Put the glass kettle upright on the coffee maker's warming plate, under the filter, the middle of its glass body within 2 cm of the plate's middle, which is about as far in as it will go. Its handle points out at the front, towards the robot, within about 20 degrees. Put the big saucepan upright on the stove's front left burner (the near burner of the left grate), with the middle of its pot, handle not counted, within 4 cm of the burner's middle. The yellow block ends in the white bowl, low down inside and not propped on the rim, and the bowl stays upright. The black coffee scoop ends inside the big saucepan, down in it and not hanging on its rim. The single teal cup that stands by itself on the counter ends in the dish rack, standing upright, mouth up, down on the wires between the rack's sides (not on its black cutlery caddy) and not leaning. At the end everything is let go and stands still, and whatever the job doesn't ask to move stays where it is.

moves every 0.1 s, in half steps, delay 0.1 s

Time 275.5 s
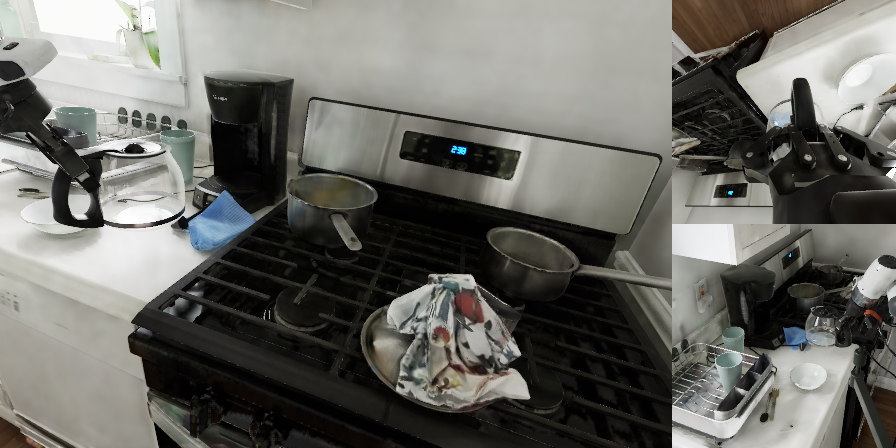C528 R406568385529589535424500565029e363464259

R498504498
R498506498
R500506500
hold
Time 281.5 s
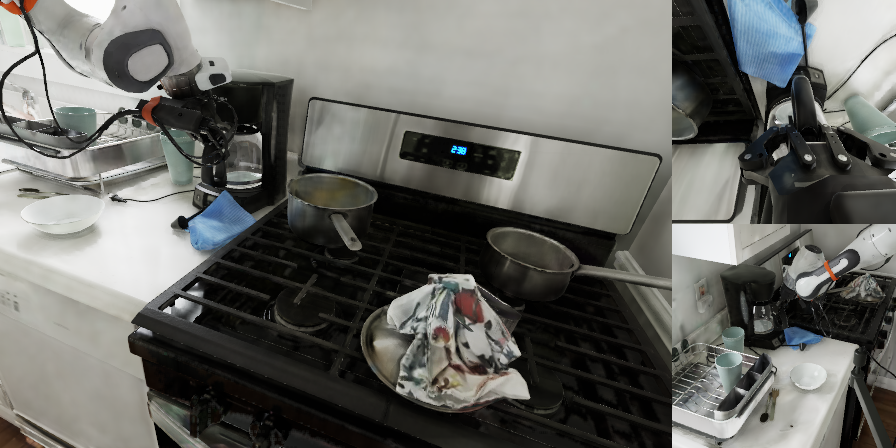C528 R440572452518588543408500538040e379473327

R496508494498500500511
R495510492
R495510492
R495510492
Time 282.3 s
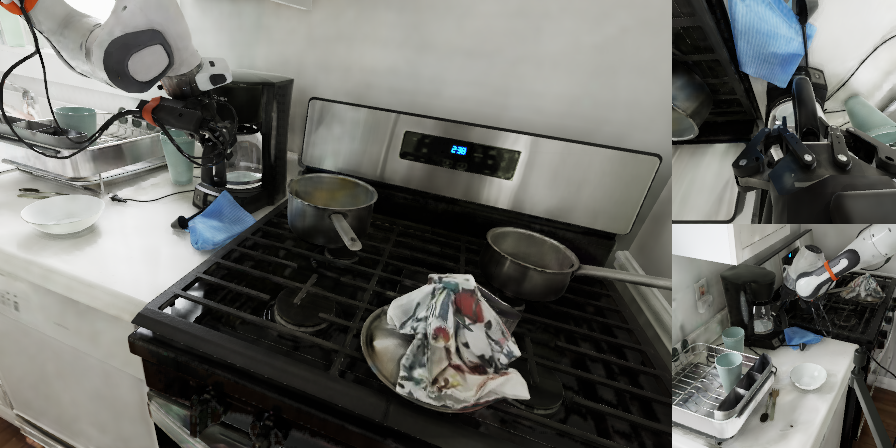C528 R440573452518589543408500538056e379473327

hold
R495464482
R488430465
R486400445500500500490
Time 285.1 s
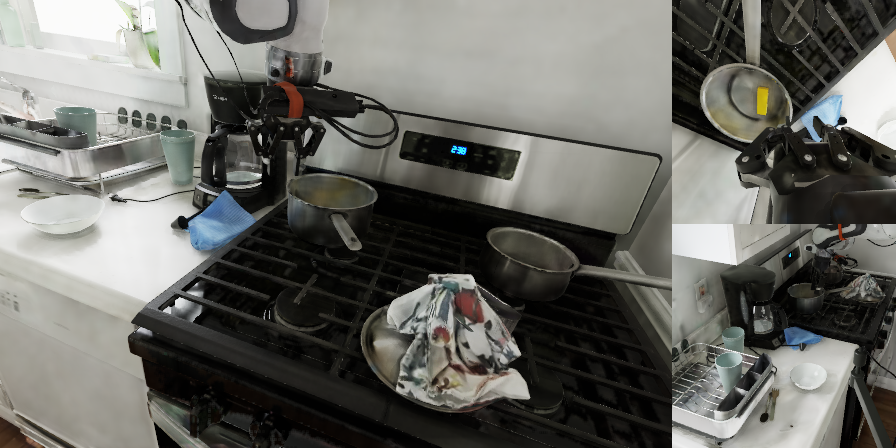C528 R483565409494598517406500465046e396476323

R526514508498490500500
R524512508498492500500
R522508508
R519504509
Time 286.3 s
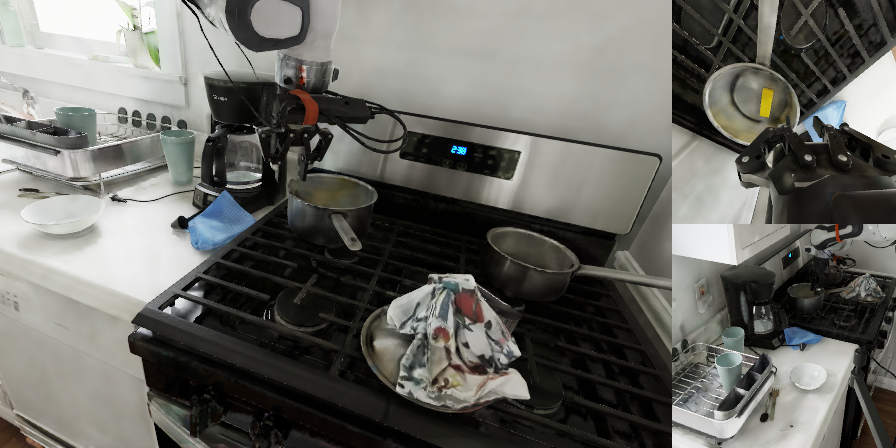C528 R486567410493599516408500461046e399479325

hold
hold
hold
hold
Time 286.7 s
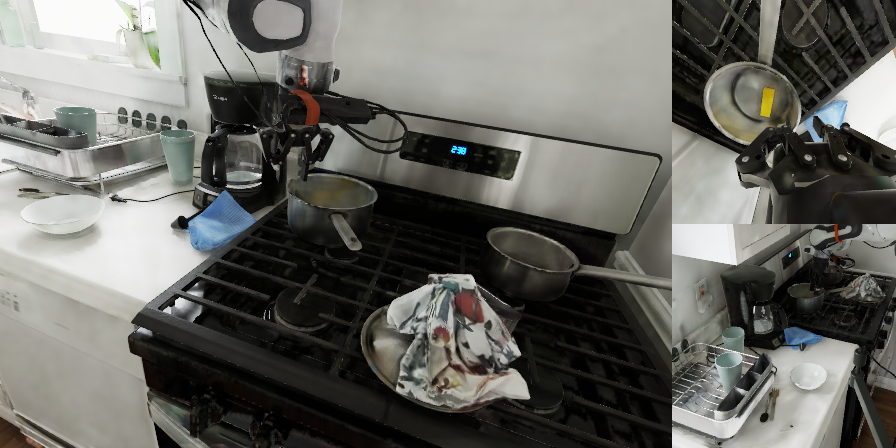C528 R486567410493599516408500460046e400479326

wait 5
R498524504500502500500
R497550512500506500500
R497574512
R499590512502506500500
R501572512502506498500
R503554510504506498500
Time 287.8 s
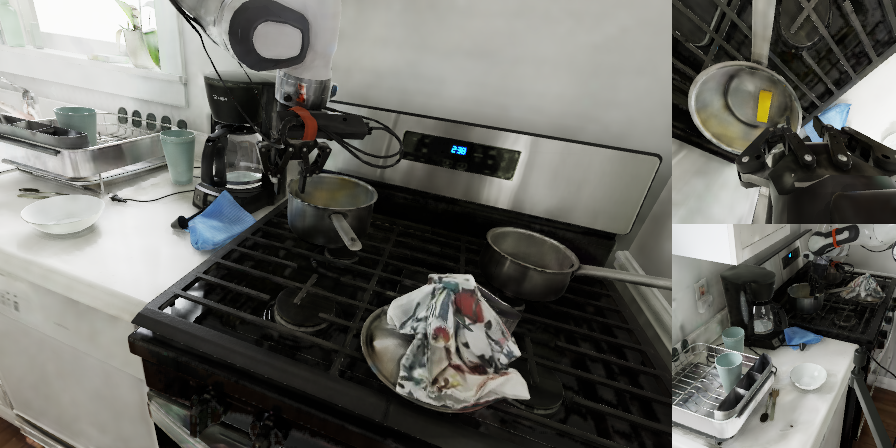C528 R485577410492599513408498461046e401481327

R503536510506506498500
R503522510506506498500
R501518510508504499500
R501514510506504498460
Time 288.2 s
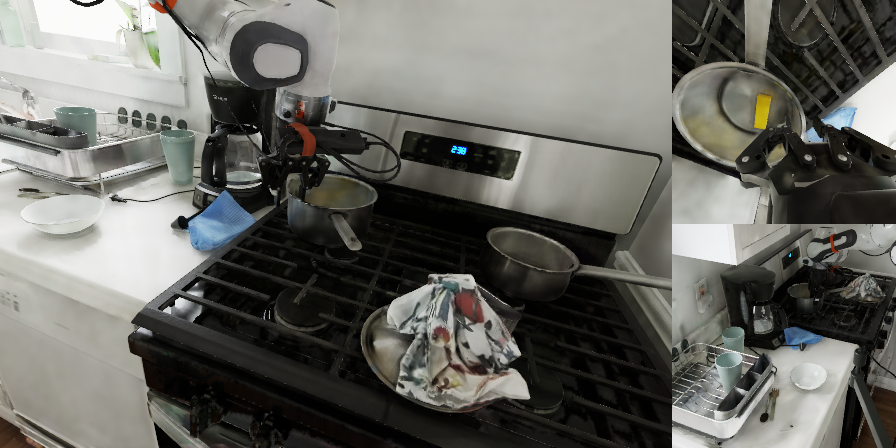C528 R486580410492599513408498461046e401482329

R501512510506504498460
R501510510506504498460
R503510510506504498467
R503510510506504498477
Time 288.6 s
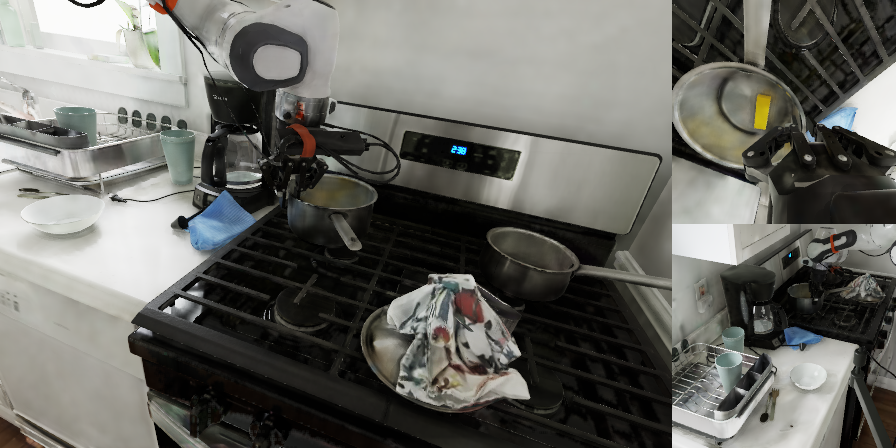C528 R486581411492599513408498461019e401482329

R499510508506504500486
R496508504
R494508502
R494508500
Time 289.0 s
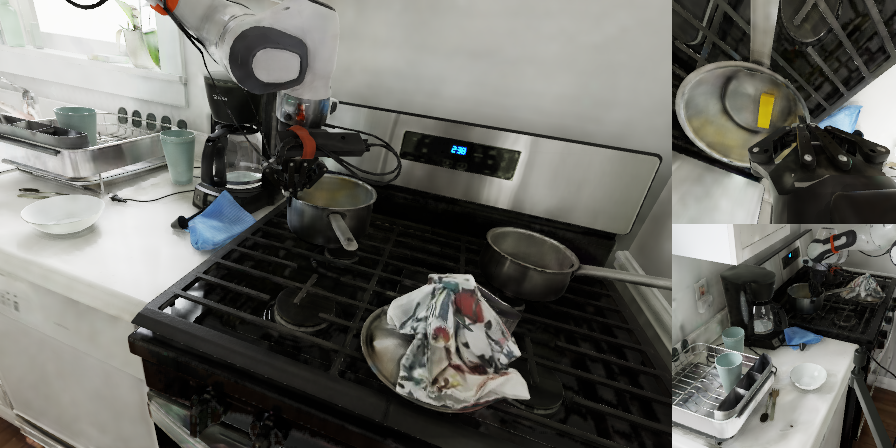C528 R487581412493599516407500463004e402482329

R494508500
R494508498
R494508498
R494508498
R496498500
R496488500
R496462500
R496436500
R496436500
R496438500
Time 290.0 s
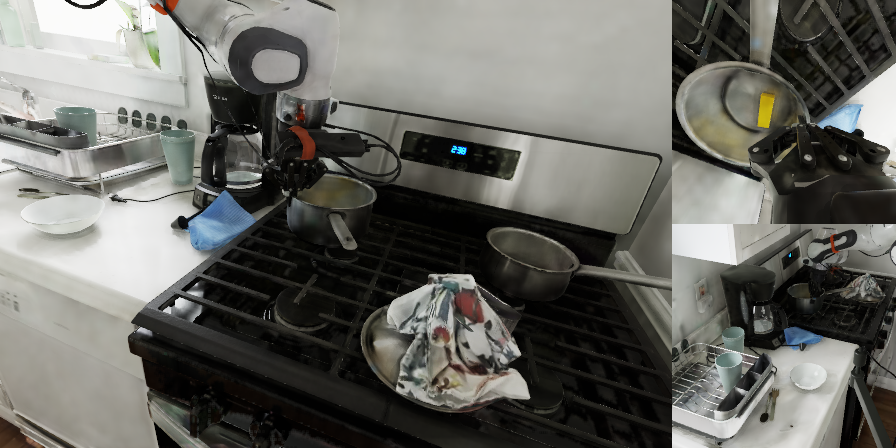C528 R486580412493598517407500463004e401482328

R500442500
R502446500
R504454498
R508466499
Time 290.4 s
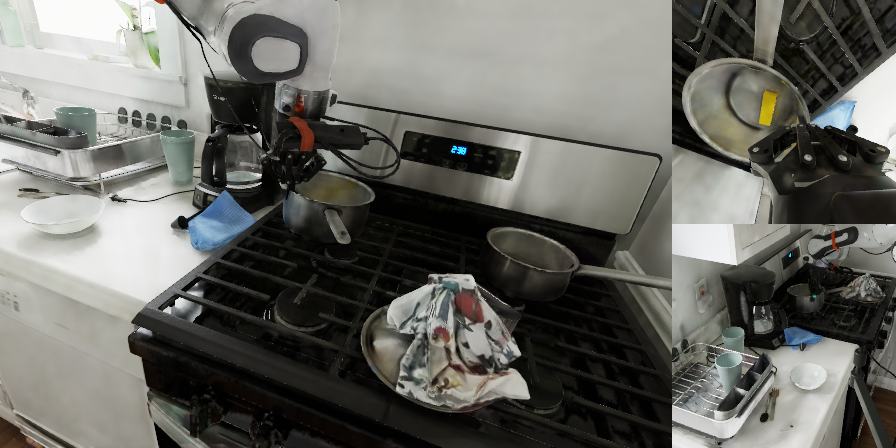C528 R485576412491598517407498463004e401481327

R510478499
R508492499
R504502500
R502506500
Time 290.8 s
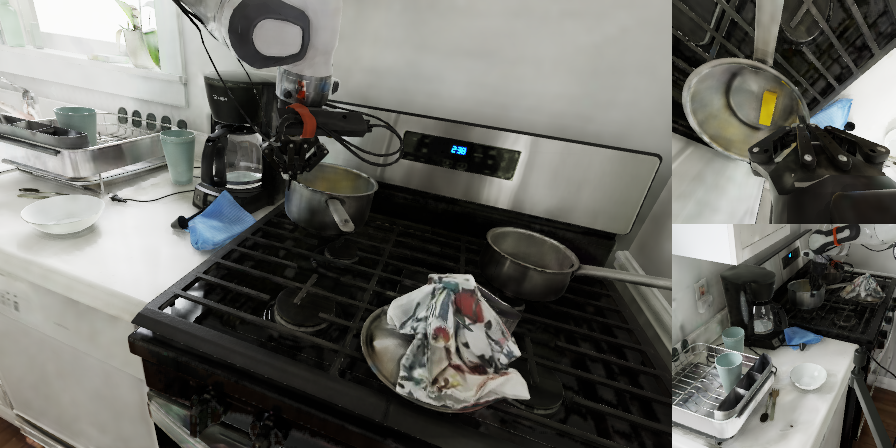C528 R486572412492598517407499463004e401480326

R502506500
R500506502
R500506502
R500506502
R502506502
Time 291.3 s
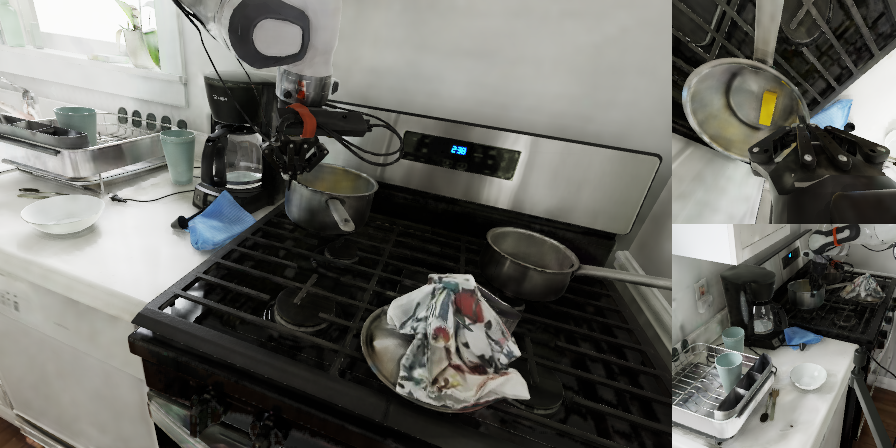C528 R486572412492598516407499463004e401480326

R502504502
hold
hold
hold
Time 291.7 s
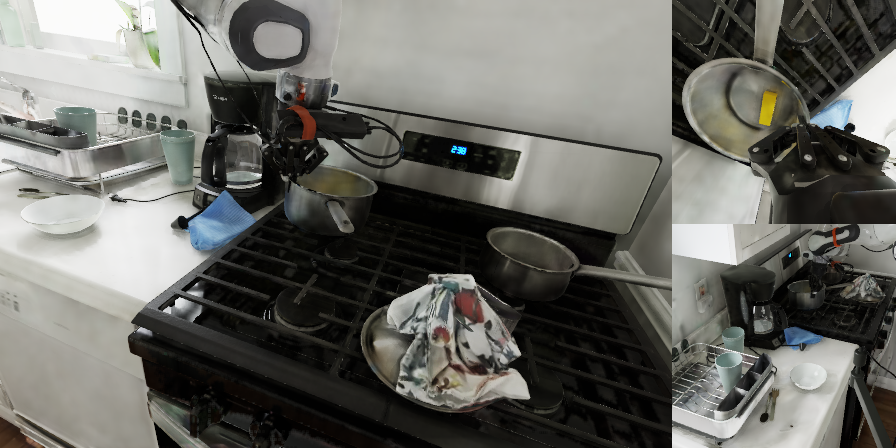C528 R486573412492598516407499463004e401480326

hold
R498498472
R494498443
R488498413
R486496413
R477494402
R471492398
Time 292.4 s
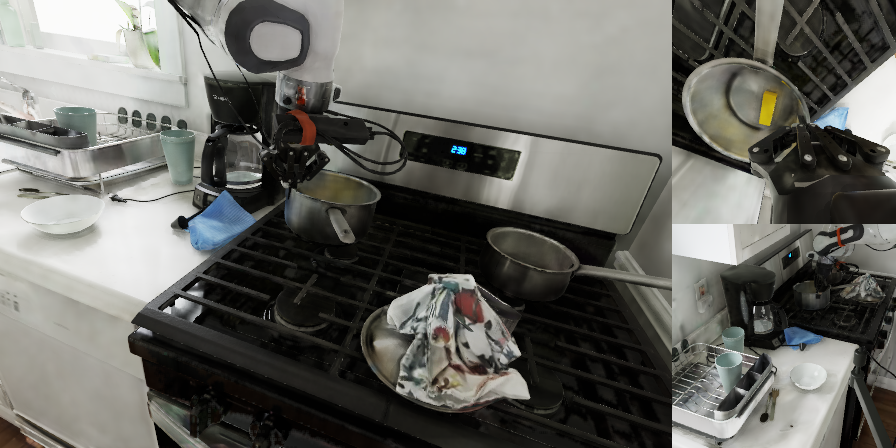C528 R487574404492599515406498465004e400478323

R468494389504494498496
R469494406504494498496
R467494403504494498496
R465496401504496498496
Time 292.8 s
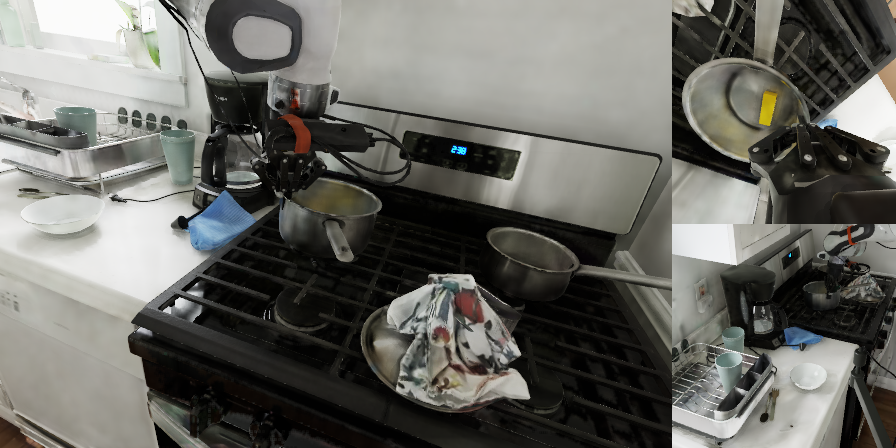C528 R485573391492599514406498465004e396472316

R466496393504496498496
R468496409504496498496
R467496405504494498496
R467494405506494498496
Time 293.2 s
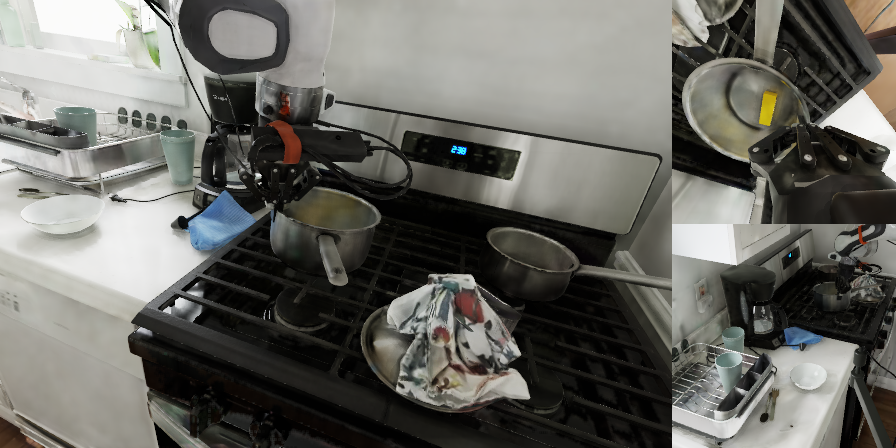C528 R483573379492599514406497465004e393468309

R467496405506494496496
R468496411506494496496
R471508430506494496496
R472518448506494498496
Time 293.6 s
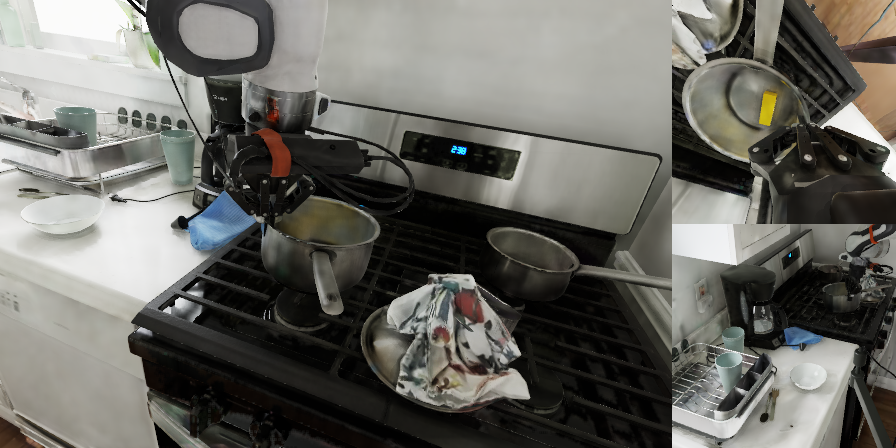C528 R482573367493599514406498465004e390465302

R475524464504494498496
R478526472504496498496
R483522479504496498496
R487518483504496498496
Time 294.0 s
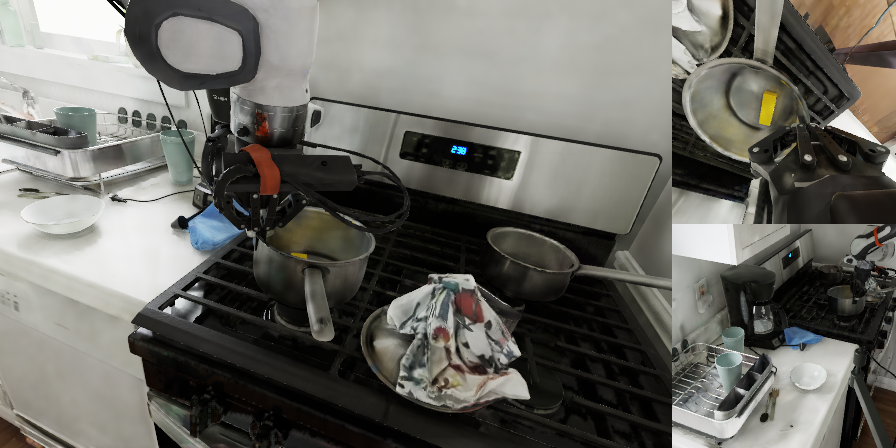C528 R480577362492599514406498465004e389464300

R487518485504496498496
R485524485504496498496
R485524485504496500496
R483526487
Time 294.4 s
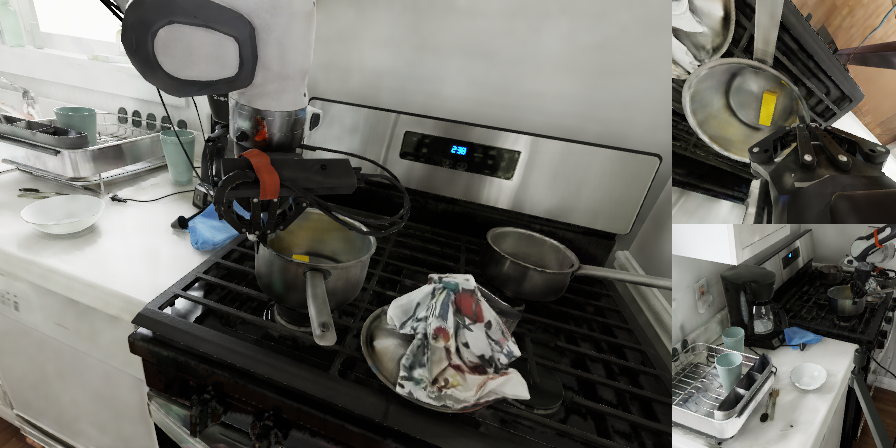C528 R481578362494599514407500464004e389464300

R481526487
R481526487504496502533
R479524486504496502533
R479524486504496504531
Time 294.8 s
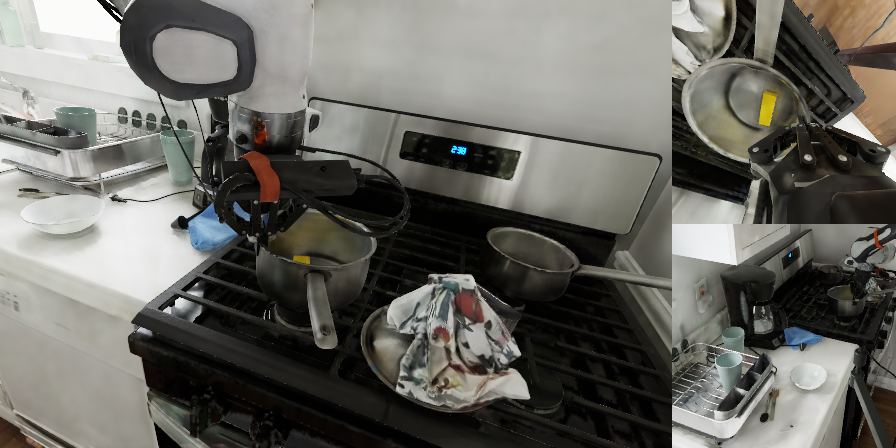C528 R481578362495599515407500464010e389464300

R479522486504498504522
R477524486504498504513
R479522488
R482516493
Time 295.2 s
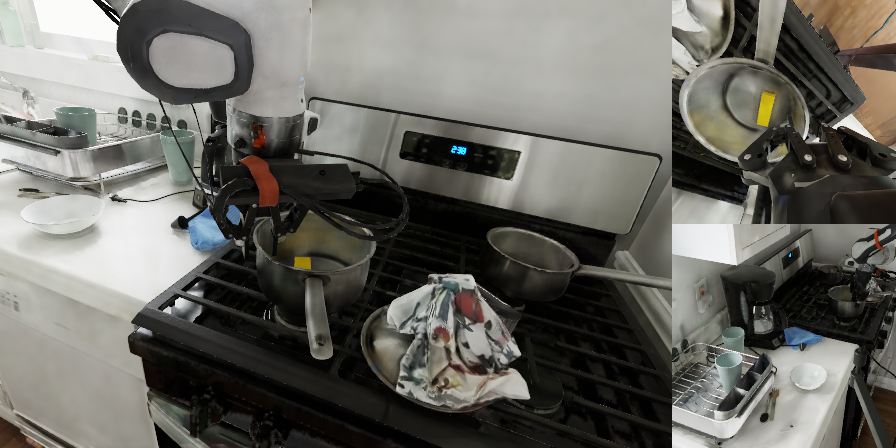C528 R480579361494599515407500463037e388464299

R488508497
R496500500
hold
R502496502
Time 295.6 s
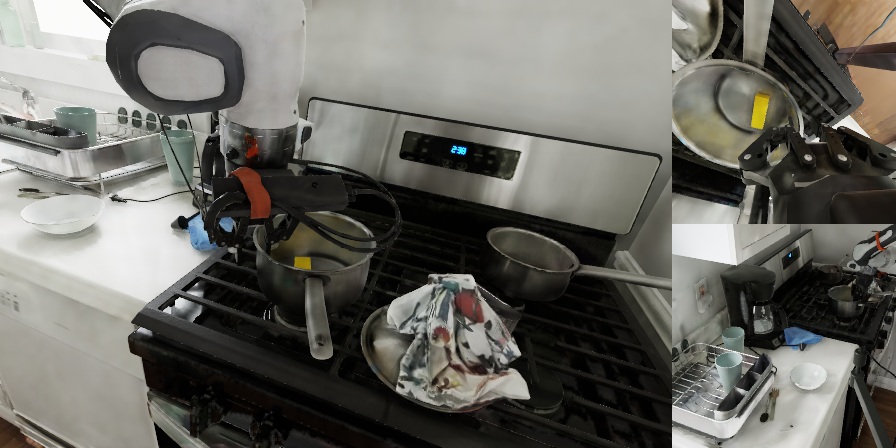C528 R478581360493598516407500463037e388464299

hold
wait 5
R504468502
R506436502
R531430514492508503512
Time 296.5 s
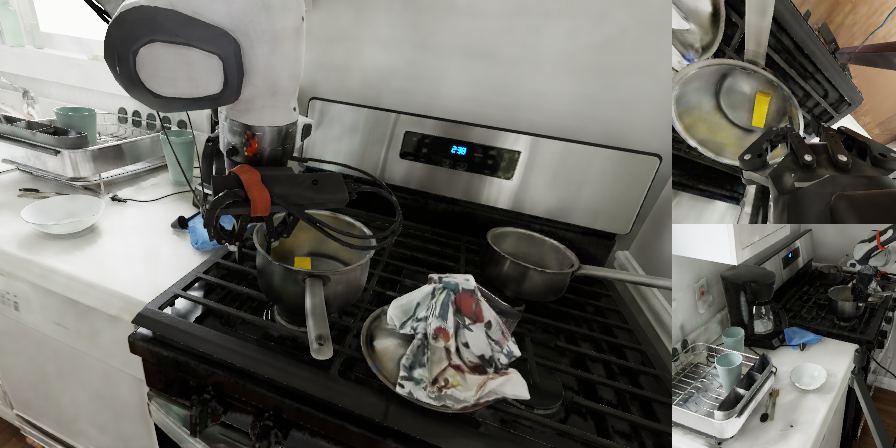C528 R478580361494598517407500463037e388464298

R554434524485516507511
R561456522481518507510
R576482526475520508500
R580504524473522508500
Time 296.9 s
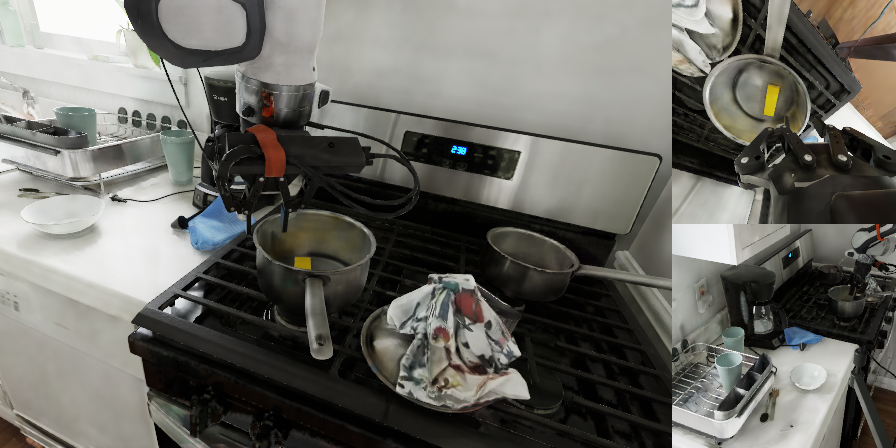C528 R483570365493598518405499468049e389464299

R582512524471522508500
R577514520473520508500
R563522515475518506500
R550524508477516506500
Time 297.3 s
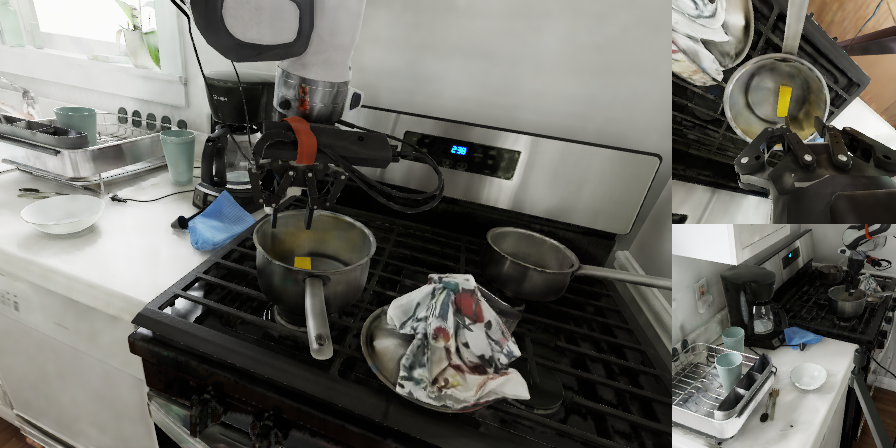C528 R492570369491599511403494477049e396469308

R536526503477516506500
R528524500480514505500
R524520498482514505500
R522518496484512505500
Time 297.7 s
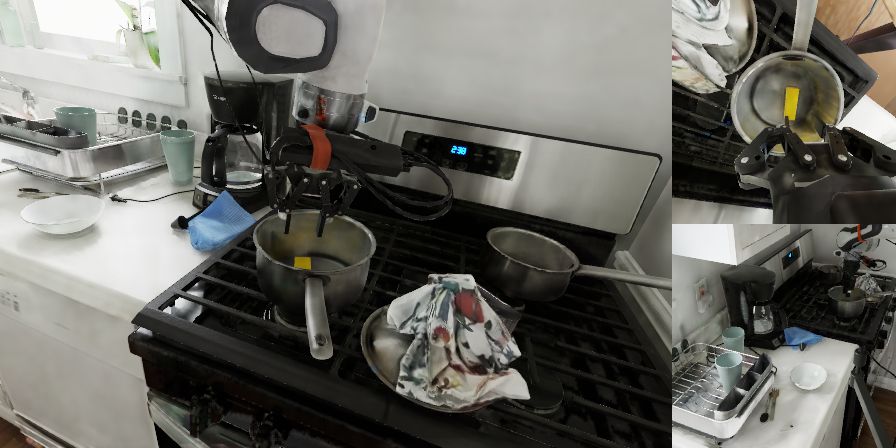C528 R496574371489599506402491483049e400473314

R520516495484512505500
R520516495484512505500
R518512495486510503500
R515508493486508503500
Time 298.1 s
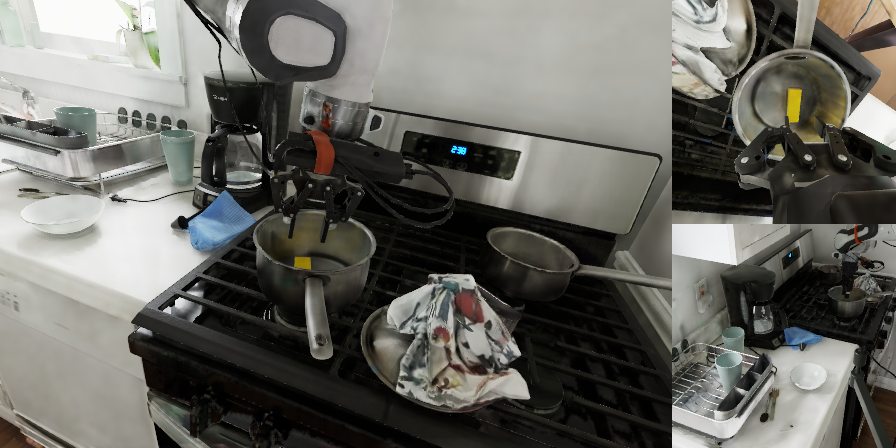C528 R497576371488599504401489487049e402475316

R513504493488506501500
R509500491488504501500
R509500491490504501500
R509500491490504501500
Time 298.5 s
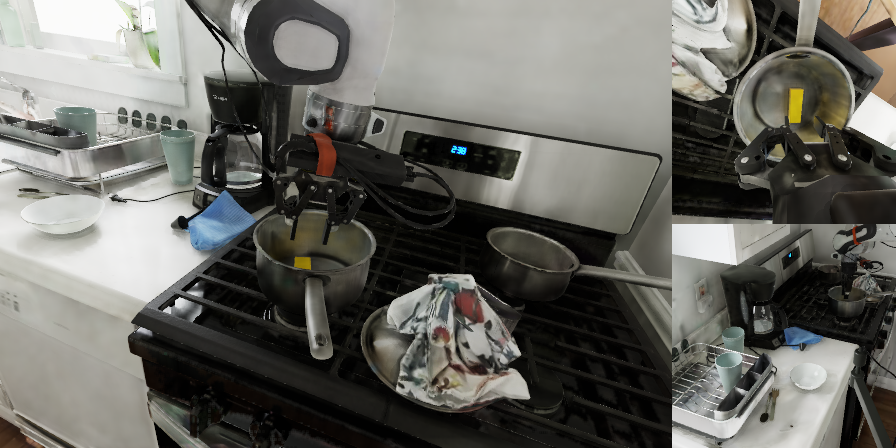C528 R498577371488599503401488489049e403476317

R509500493490504501500
R506502494492502501500
R504502498
hold
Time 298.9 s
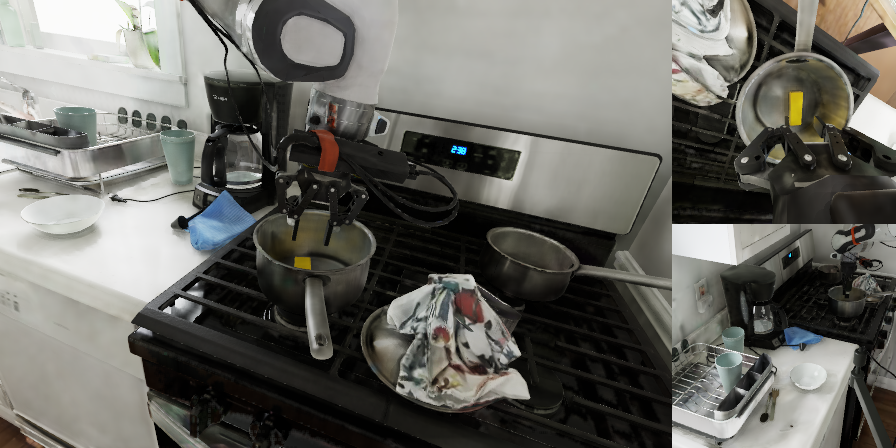C528 R499577370487599499401487491049e404477318

hold
hold
hold
hold
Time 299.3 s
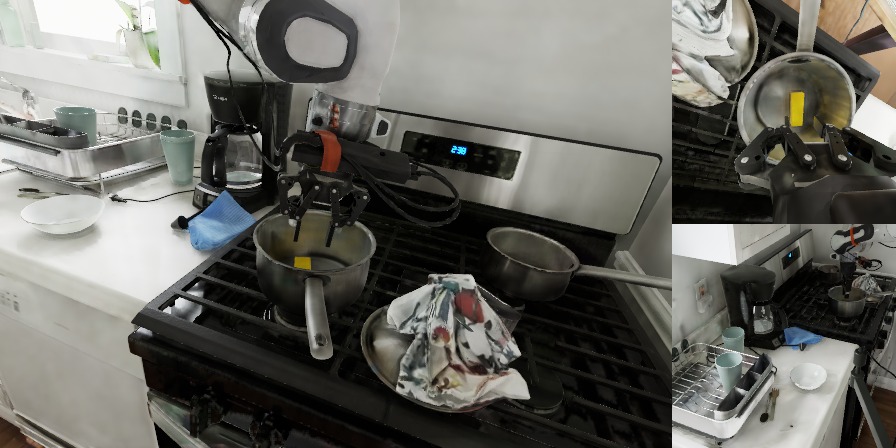C528 R499577370487599498401487491049e405478319

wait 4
R494528500
R490556499
R486584499
R488604499
R492594501
R496574504506500496500
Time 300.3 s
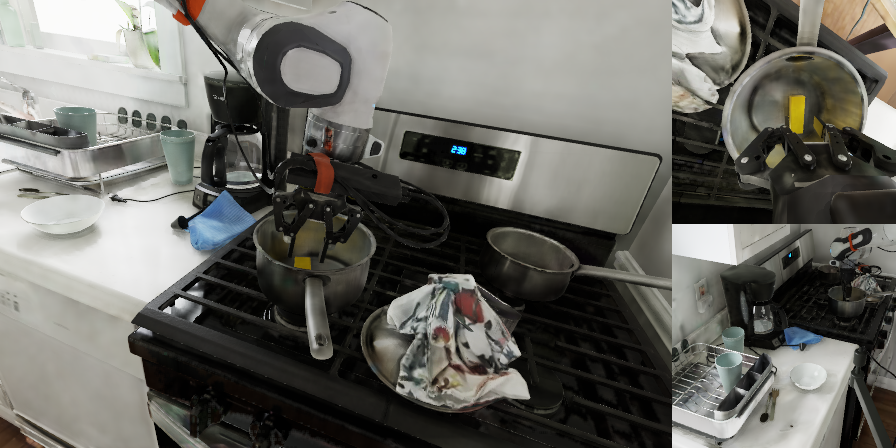C528 R497588369486599496401485492049e406480321

R500546506506500496500
R501526508508500497500
R501514508508500497460
R501510508508500497460
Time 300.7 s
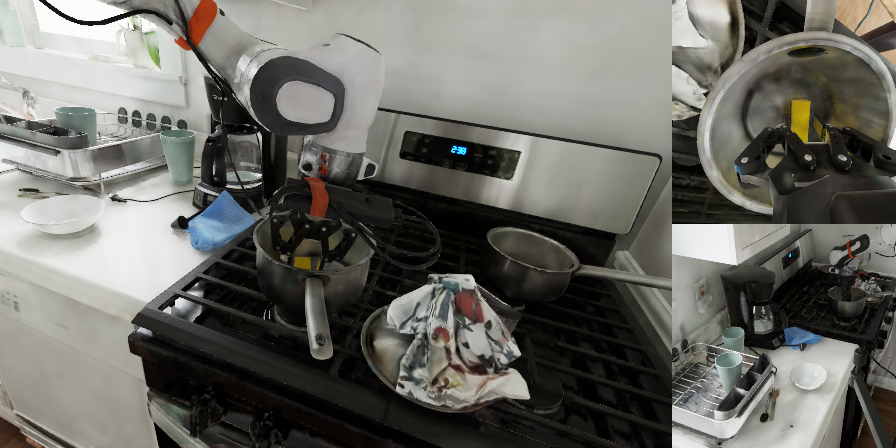C528 R497593369486599495401486492048e407481322

R499510508508500499460
R499510508508500499464
R499510508508500499472
R499510508508500499472
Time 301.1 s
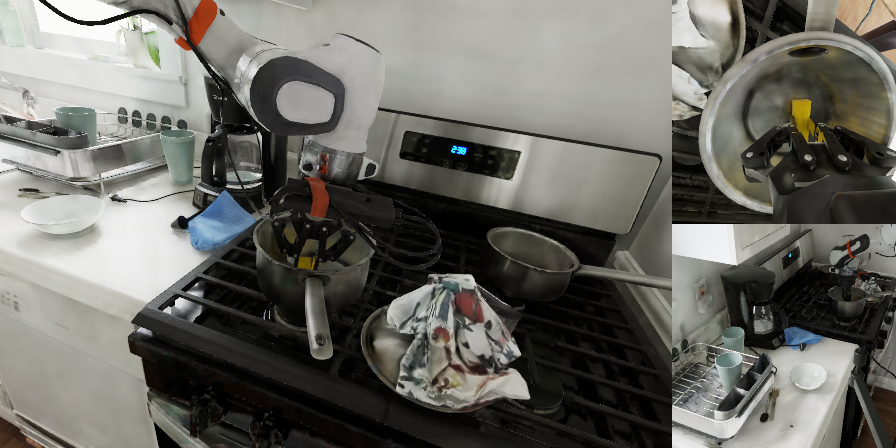C528 R497593369487599496401486492028e407481322

R498510506506498498472
R496510504
R496510504
R496510504
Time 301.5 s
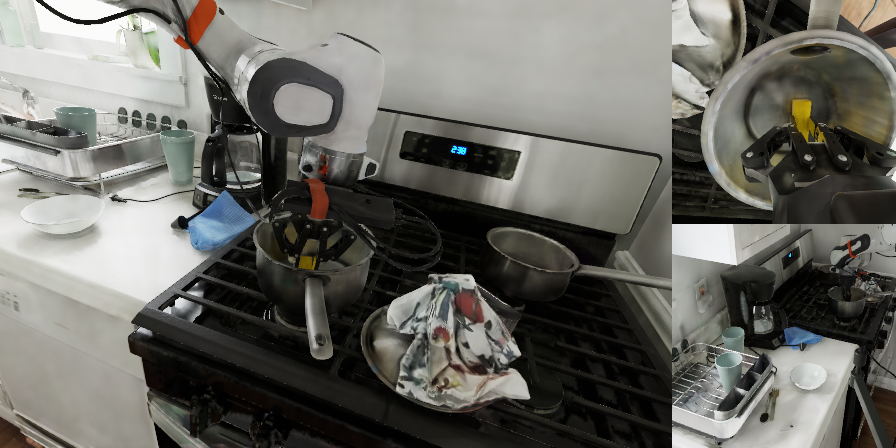C528 R497593370487599498401487491028e407481321

R496510504
R498492504
R502472504
R506426504
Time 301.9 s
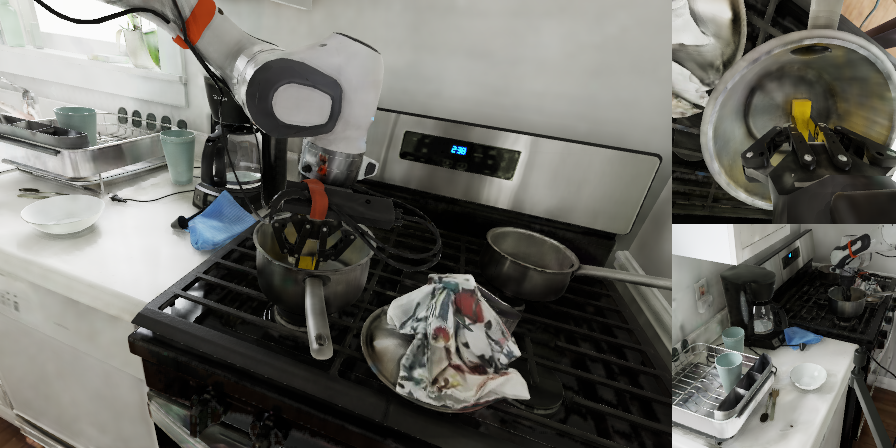C528 R497593370488599498401488491028e406480321

R512382505
R516342501
R518322497
R513362489
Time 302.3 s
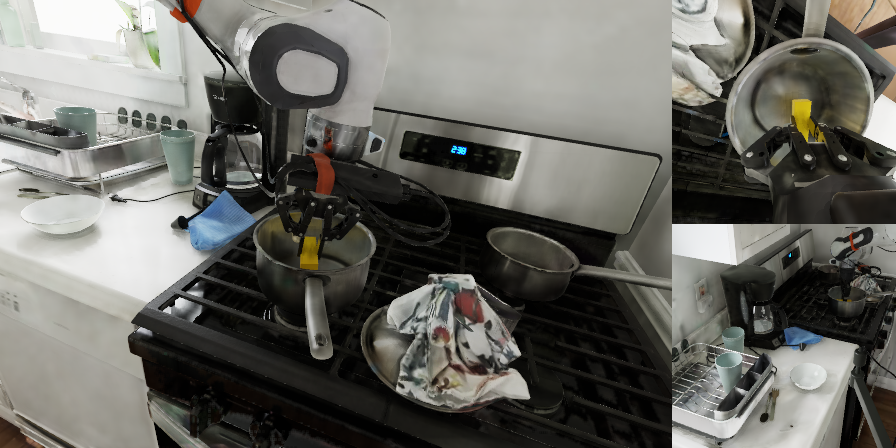C528 R499581372488599501401488490028e405478319

R509412485492502501490
R505460482490502501490
R503484482488502503490
R503490482488502503490
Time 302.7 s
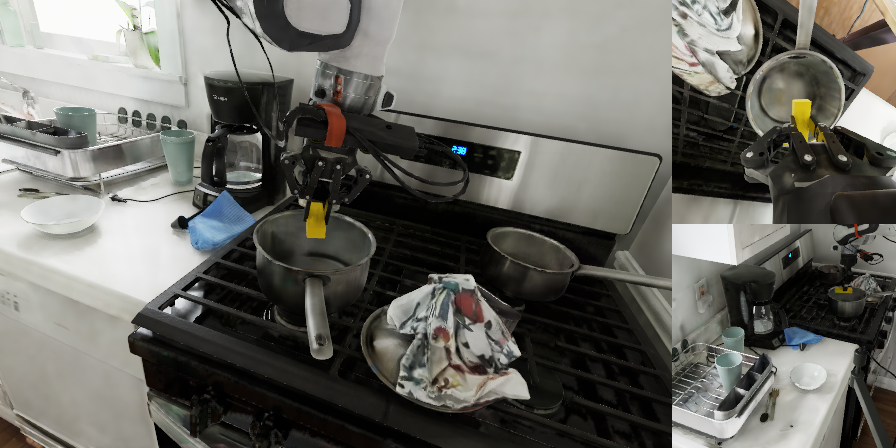C528 R500568373488599504401489489028e404476316

R503488484488502501490
R505488488490502501490
R504490494492502501490
R504494496
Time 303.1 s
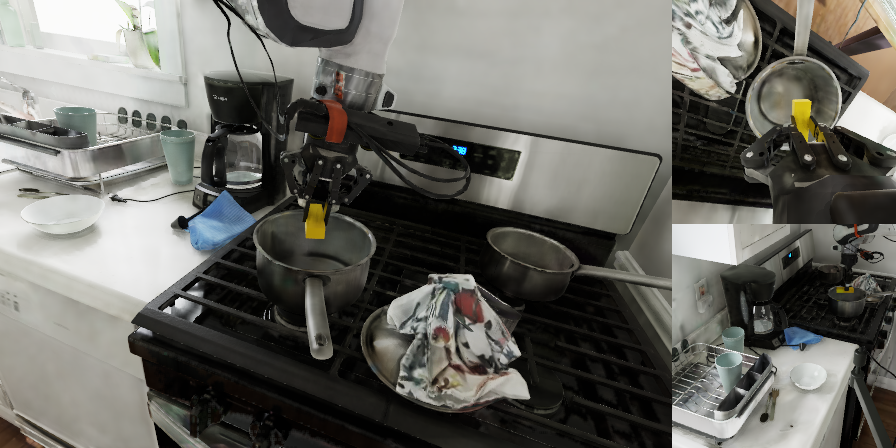C528 R500567371487599500401487490028e404476316

R504498498
hold
hold
hold
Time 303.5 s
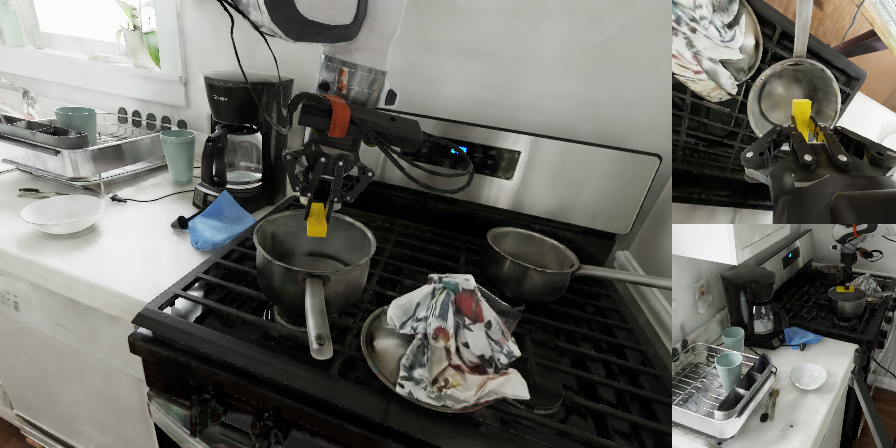C528 R500567371487599498401487491028e405477317

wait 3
R469496508
R441494518502500498490
R414490526
R418490520
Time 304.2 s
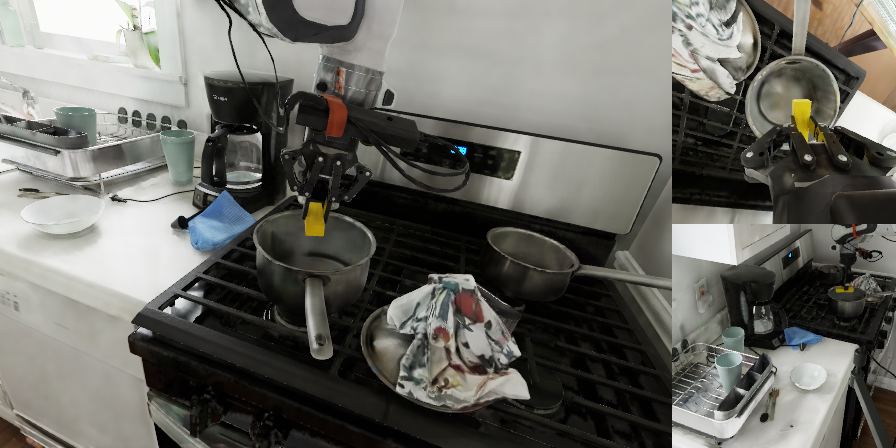C528 R498567372487599498401486491028e404477317

R412490522502500494490
R408492519504500494490
R398494523505500492490
R415498516504500494490
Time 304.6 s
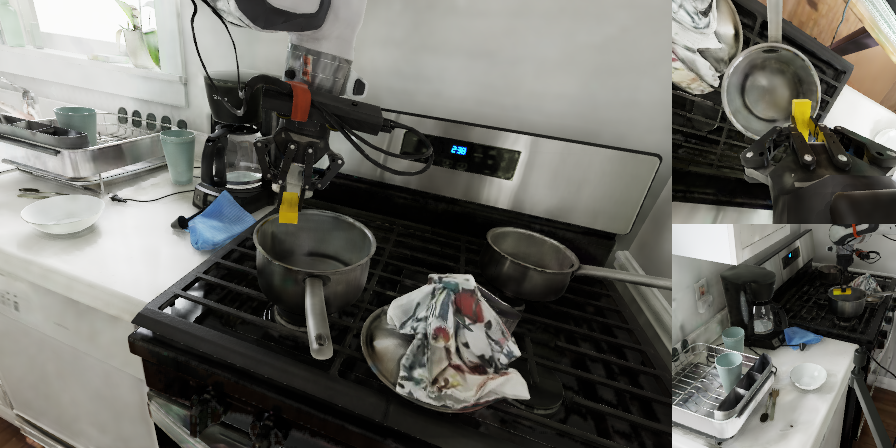C528 R488565376487599497401487491028e398472315

R411496516506500494490
R407496517506500494490
R398496521506500494490
R417498516504500494490
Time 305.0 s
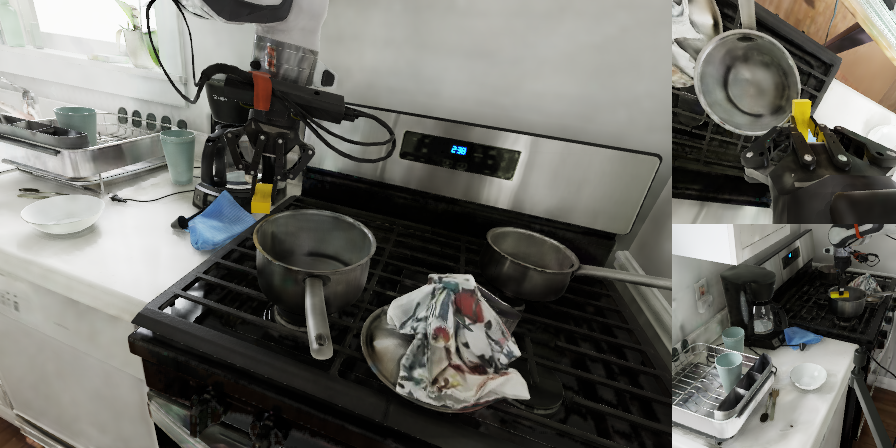C528 R476564380488599497401487491028e392469311

R413500516505500492490
R411500518507500492490
R400502521507500492490
R417502514506500494490
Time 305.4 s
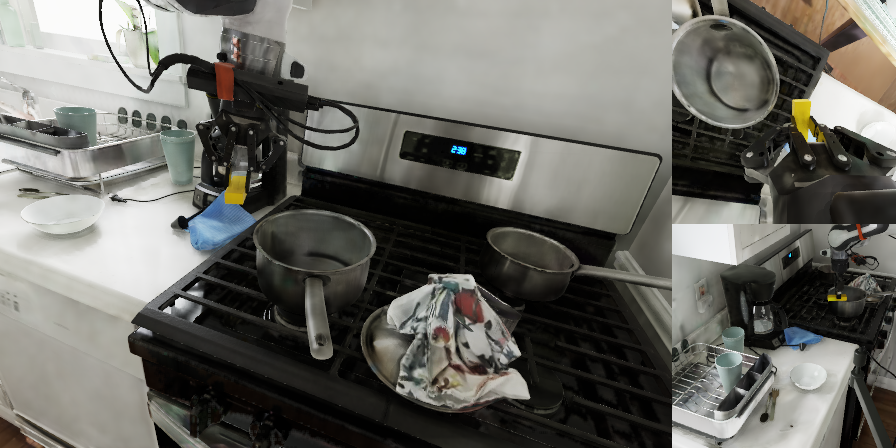C528 R465563383489599497401489492028e387466307

R415504514506498494490
R411506516506500494490
R402508519504500494490
R419506514504500494490
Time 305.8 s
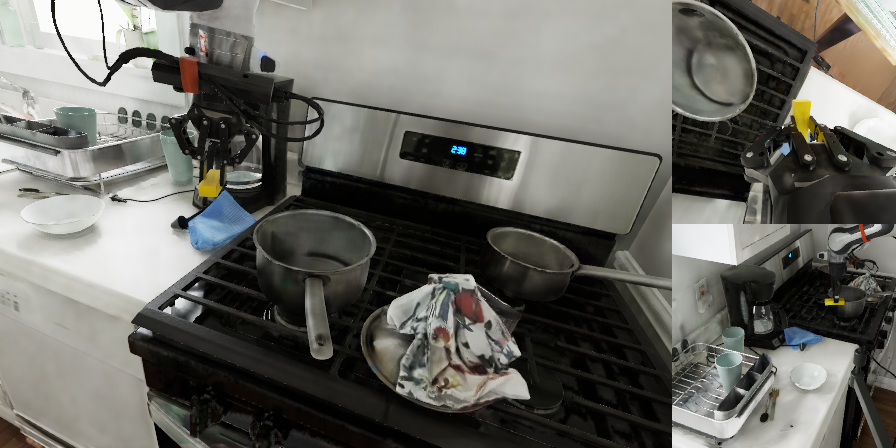C528 R454562387490599497401489492028e383464303

R417508516505498492490
R413510516507498492490
R402514519507500492490
R421512512506500494490
